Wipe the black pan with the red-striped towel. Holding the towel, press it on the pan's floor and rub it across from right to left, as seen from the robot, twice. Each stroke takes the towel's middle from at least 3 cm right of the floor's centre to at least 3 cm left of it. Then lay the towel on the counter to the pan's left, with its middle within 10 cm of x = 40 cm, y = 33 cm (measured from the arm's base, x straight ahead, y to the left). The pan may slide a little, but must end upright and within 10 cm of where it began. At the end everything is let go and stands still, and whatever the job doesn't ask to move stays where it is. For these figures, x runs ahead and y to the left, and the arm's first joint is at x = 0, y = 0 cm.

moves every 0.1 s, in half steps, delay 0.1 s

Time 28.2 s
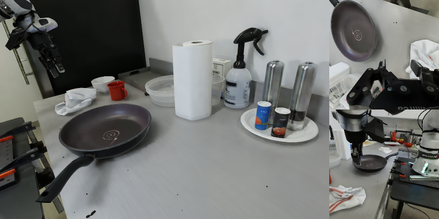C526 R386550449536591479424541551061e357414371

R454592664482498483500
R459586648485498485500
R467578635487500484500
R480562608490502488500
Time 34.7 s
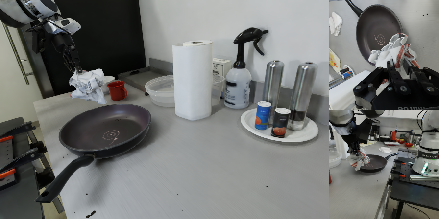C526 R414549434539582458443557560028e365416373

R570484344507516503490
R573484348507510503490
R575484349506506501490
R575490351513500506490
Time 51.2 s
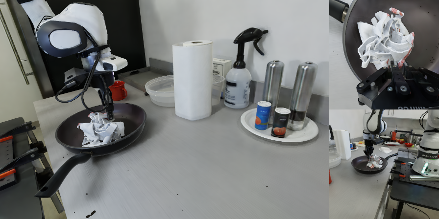C526 R445579399499600499458500591013e388422365

R452522546
R452518546
R455514543
R455514543
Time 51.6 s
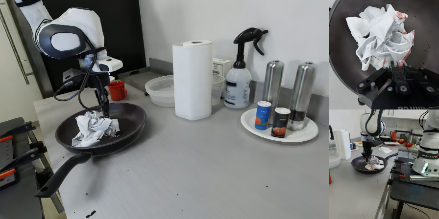C526 R439581407498600499458500591013e387423369

R455514543
R465516531
R466516527
R472518522
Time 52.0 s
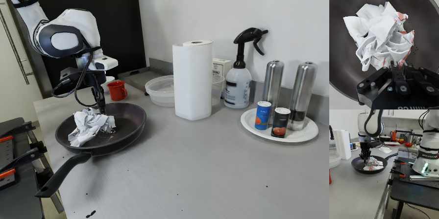C526 R434581413499600499458500591013e385423371

R472518522
R473518519
R473518519
R475518517
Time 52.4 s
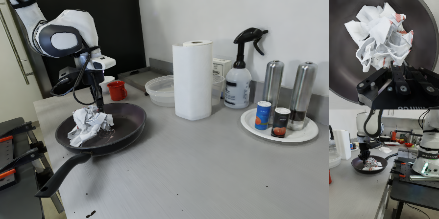C526 R432581416499600499458501591013e384423373

R476520515
R476520515
R478520512
R481520510
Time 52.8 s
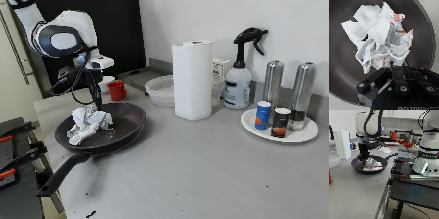C526 R430581419499600499458501591013e384423374

R485518505
R488518502
R488520500
R500500500500500500490
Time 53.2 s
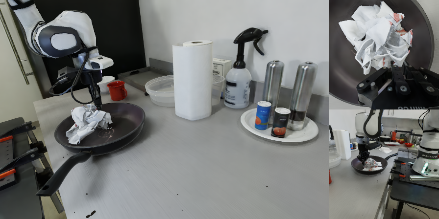C526 R429582420499600499458500591013e384423375

hold
hold
hold
hold
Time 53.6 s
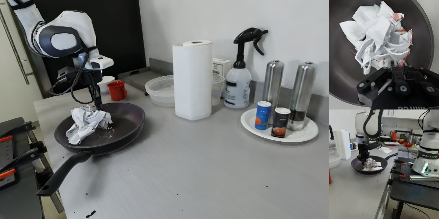C526 R429582420499600499458501591013e384423375

hold
hold
hold
hold
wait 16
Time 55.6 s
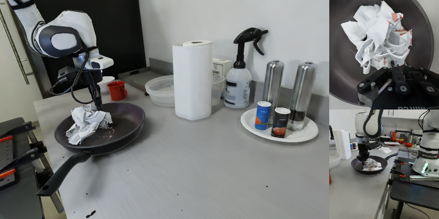C526 R429581420499600499458501591012e384423375

hold
hold
hold
hold
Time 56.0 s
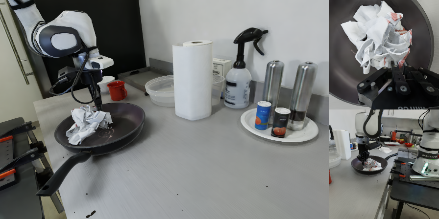C526 R429581420499600499458501591012e384423375

hold
hold
hold
hold
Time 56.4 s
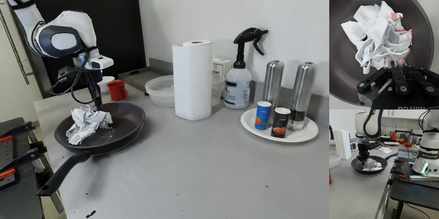C526 R429581420499600499458501591012e383423375

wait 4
R500476498
R501450496
R503410493
R505374493
R494340501
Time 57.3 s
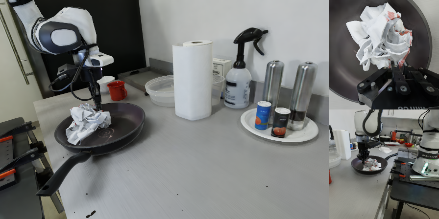C526 R429578419498600497458502591012e381421372

R483318507
R447332533506496497490
R415354555506494497490
R383402578506492499490
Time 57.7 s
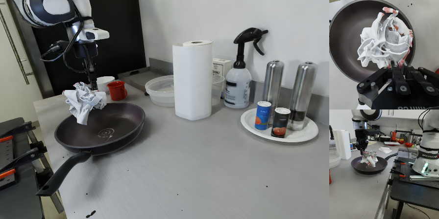C526 R428557423499600497457502590012e368413363

R364442589506492499490
R359472592506492499490
R363486593506492499490
R369488594506492499490
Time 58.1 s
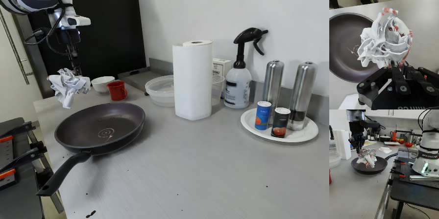C526 R408548437499600497451502587012e359411360

R374488597506492499490
R378492605506492501490
R381494614506490501490
R391524611504490501490
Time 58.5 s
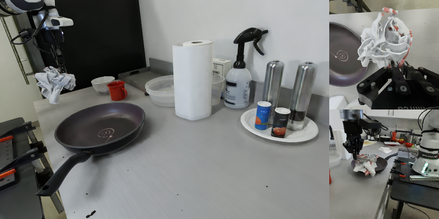C526 R387548451500600498445502583012e356411364

R402552606504492501490
R444596588502492500490
R478632576504494499490
R513628589
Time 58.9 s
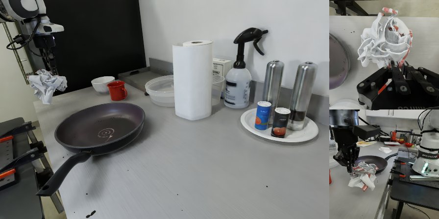C526 R372555463500600498440502580012e359415374

R533612608
R539584617506500501490
R537562617506502499490
R528548594506502499490
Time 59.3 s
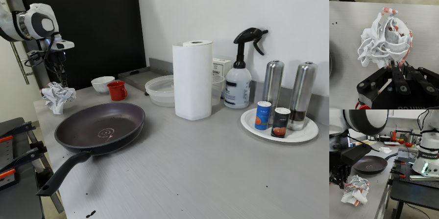C526 R374571473499600497438502579012e368425390

R522538571506502497490
R517524546
R514512528
R512502520
